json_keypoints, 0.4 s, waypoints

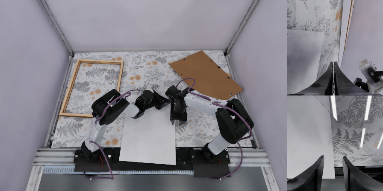R 180 -146 43, -2 0 -100, -9 -100 0, 33. L 317 -113 45, 52 -78 -35, 21 -29 94, 0. Camera -158 19 959, 49 2 -87, 1 -100 -2
{"right": {"points": [181.8, -146.0, 162.7, 182.2, -119.0, 42.7, 177.5, -172.1, 42.6]}, "left": {"points": [253.9, -19.8, 87.0, 318.9, -115.7, 54.0, 314.8, -110.0, 35.3]}}

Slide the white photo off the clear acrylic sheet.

{"right": {"points": [189.2, -143.2, 139.1, 190.1, -114.8, 19.2, 186.4, -170.8, 19.0]}, "left": {"points": [255.8, -18.7, 86.1, 316.2, -111.7, 39.2, 311.2, -103.9, 21.5]}}
